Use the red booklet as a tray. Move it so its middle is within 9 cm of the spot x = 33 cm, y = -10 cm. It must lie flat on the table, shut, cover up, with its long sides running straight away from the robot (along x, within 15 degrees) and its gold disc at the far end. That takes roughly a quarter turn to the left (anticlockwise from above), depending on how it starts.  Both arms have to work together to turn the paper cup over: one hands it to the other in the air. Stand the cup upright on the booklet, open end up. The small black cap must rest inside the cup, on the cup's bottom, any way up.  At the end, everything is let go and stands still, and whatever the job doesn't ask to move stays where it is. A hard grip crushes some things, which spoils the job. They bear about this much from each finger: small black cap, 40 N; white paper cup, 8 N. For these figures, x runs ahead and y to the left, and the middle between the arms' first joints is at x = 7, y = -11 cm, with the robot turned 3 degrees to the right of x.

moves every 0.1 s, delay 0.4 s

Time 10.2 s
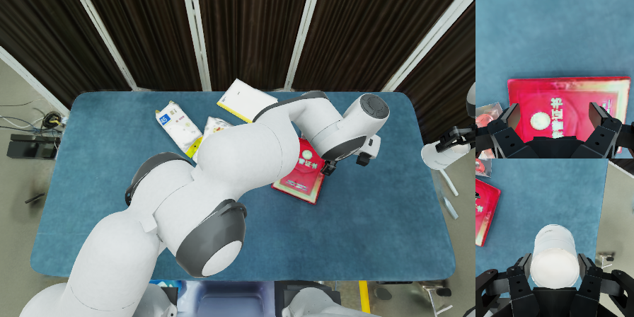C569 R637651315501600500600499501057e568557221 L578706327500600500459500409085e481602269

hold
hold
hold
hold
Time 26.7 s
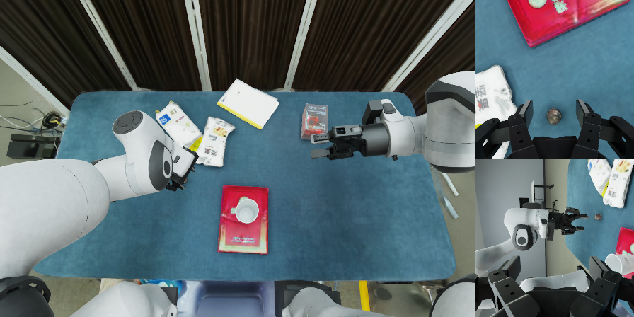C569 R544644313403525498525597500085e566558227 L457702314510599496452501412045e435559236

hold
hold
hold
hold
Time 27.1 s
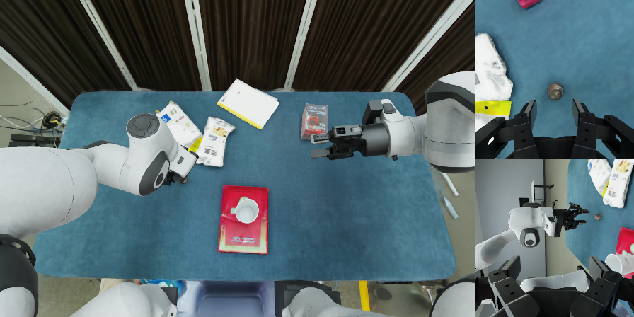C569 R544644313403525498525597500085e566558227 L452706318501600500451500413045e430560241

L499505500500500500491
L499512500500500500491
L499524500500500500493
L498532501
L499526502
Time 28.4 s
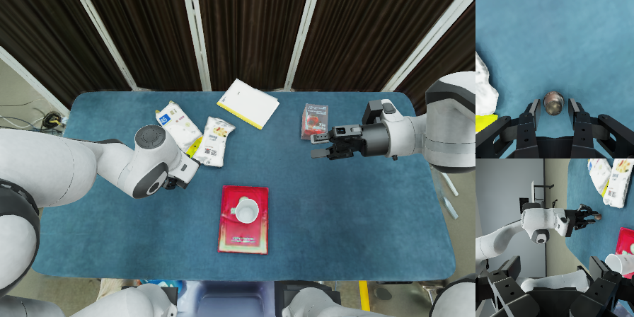C569 R544644313403525498525597500085e566558227 L451719317500600500451500413036e423566254

hold
hold
hold
L500496500
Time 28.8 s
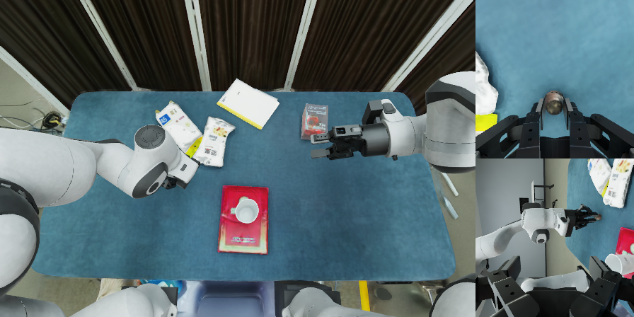C569 R544644313403525498525597500085e566558227 L451719317500600500451500413022e423566254

L500491500
L503472498
L506456495
L518447486
L528448480
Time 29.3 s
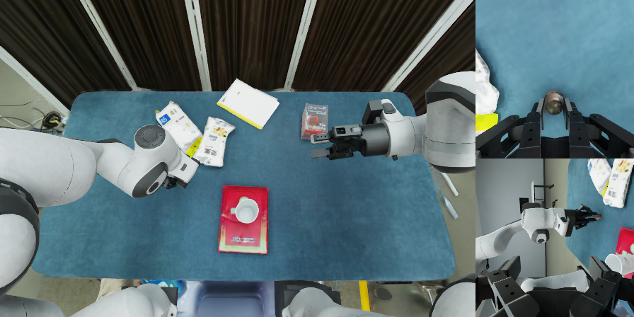C569 R544644313403525498525597500085e566558227 L452718318501600500451501413022e425565250

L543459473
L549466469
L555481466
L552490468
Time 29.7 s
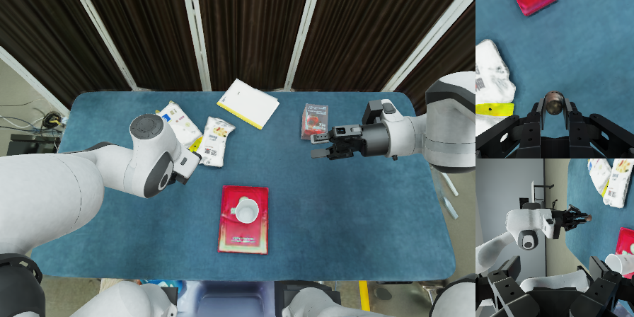C569 R544644313403525498525597500085e566558227 L458700314500600501451500413021e438559231

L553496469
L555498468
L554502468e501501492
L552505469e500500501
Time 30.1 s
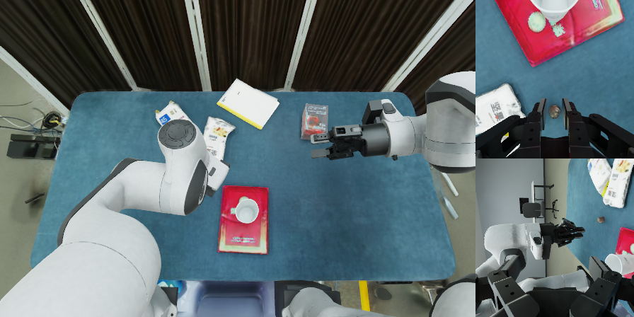C569 R544644313403525498525597500085e566558227 L480689302500600500450500413021e453559210

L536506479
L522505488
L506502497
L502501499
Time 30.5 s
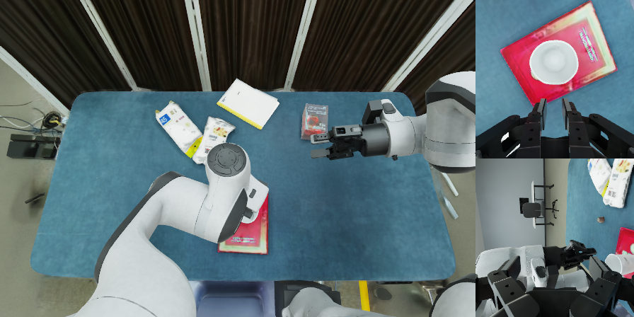C569 R544644313403525498525597500085e566558227 L503690288500600500450500413021e454560204

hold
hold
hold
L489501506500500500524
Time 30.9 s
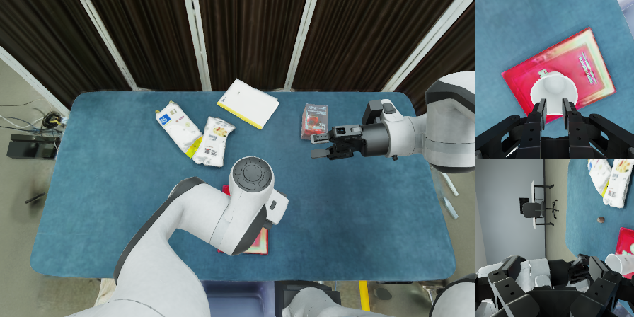C569 R544644313403525498525597500085e566558227 L509691285500600500451501413021e454560206

L480501512500500500524
L460501523500500500521
L450502529500500500512
L442504532
L445505532
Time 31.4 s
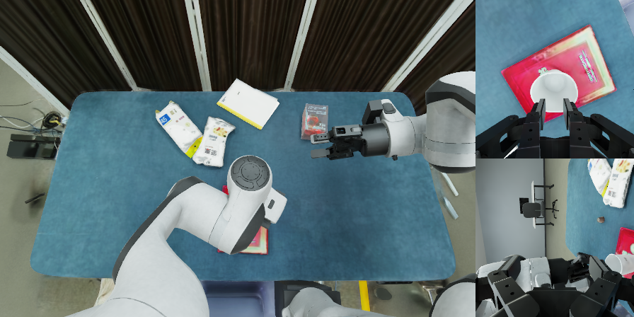C569 R544644313403525498525597500085e566558227 L505691287500600500451500413032e454559206

L447509531
L446511532
L450521529
L454528528
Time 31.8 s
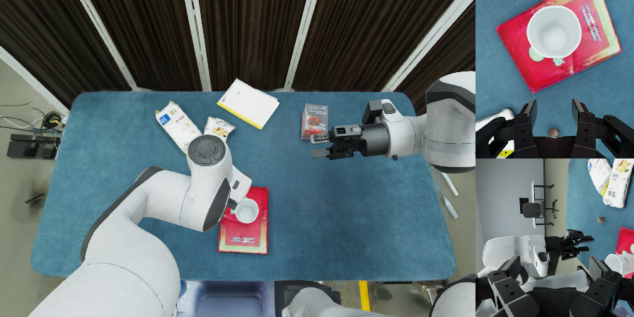C569 R544644313403525498525597500085e566558227 L485692298500600500451500413044e452559211

L472529519
L484524513
L497511504
L500502502
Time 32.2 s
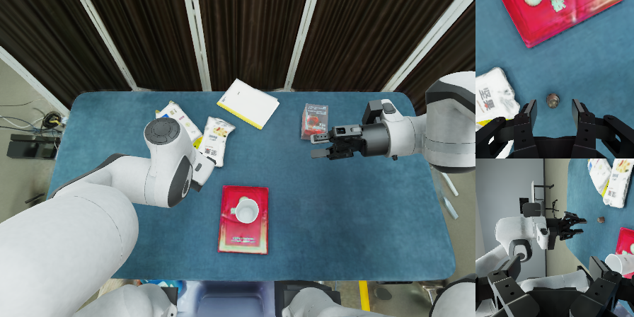C569 R544644313403525498525597500085e566558227 L461700312500600500451500413044e442558228

hold
hold
hold
hold
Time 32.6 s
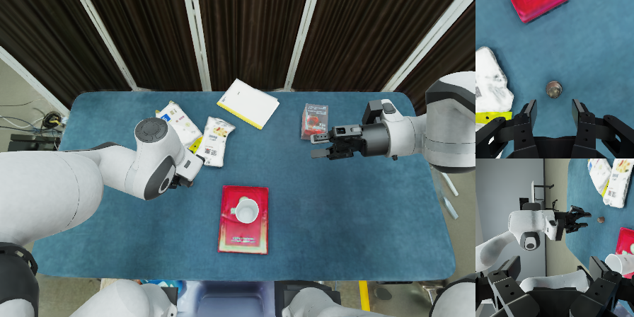C569 R544644313403525498525597500085e566558227 L457706315500600500451500413044e431560240

L501506499500500500491
L501512499500500500491
L501525499500500500494
L500532501
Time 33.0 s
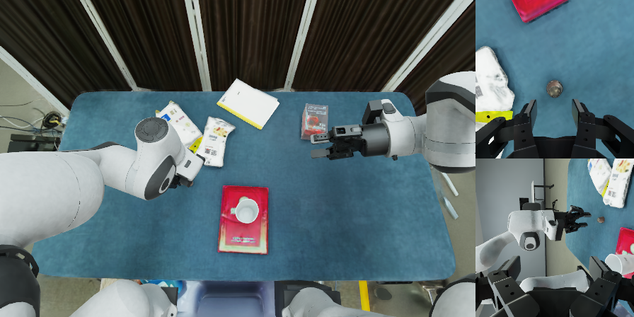C569 R544644313403525498525597500085e566558227 L457706315500600500451500413044e431560241

L501527502
L501517503
L500506502
L500503500
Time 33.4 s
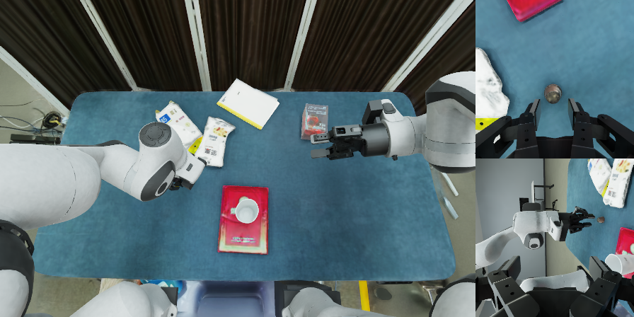C569 R544644313403525498525597500085e566558227 L457712314500600500451500413035e427562246

L500502500
hold
L501501501500500499484
L501501501500500499484
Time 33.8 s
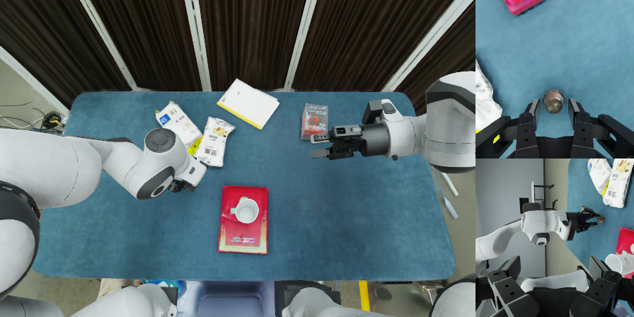C569 R544644313403525498525597500085e566558227 L457719315500600500451500413036e423566254

L501501501500500499487
hold
hold
hold
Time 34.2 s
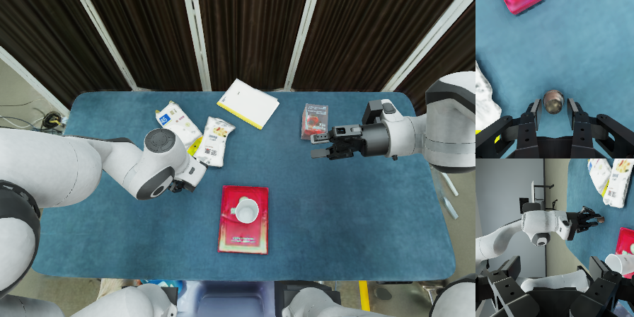C569 R544644313403525498525597500085e566558227 L457719315500600500451500413024e423566255

L500497500
L500493500
L501478498
L502465496
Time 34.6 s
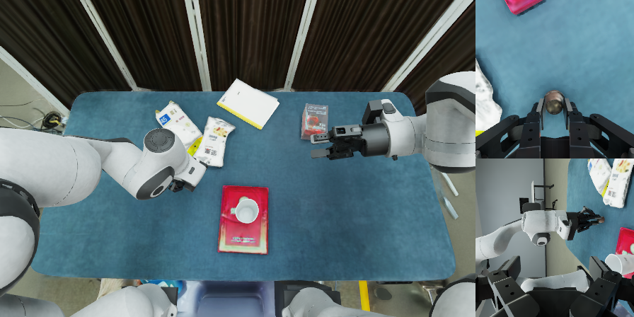C569 R544644313403525498525597500085e566558227 L457719315500600500451500413023e423566254

L510452491
L518449486
L533454478e575491419
L543456472e563499418
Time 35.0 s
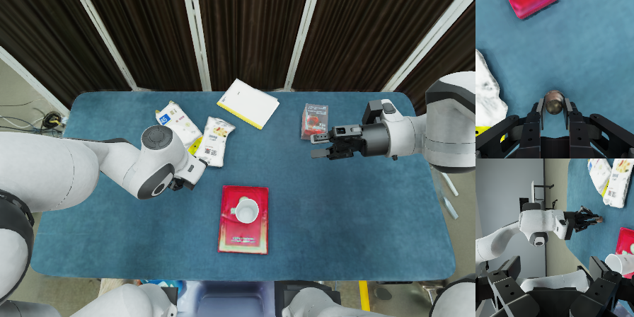C569 R544644313403525498525597500085e566558227 L458714315501600500451501413023e425564249

L555466467e542504429
L552479467
L545495471
L548498472
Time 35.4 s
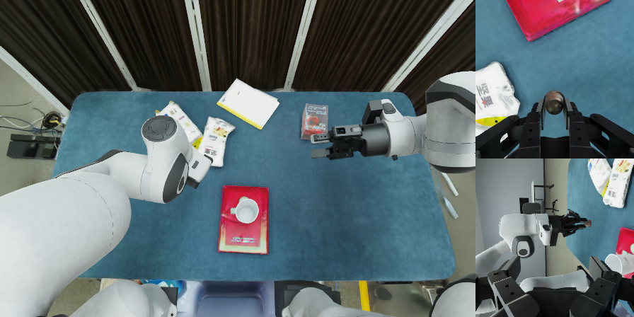C569 R544644313403525498525597500085e566558227 L469694309500600500451500413023e446558223

L552500470
L551502470
L538504478
L528504485
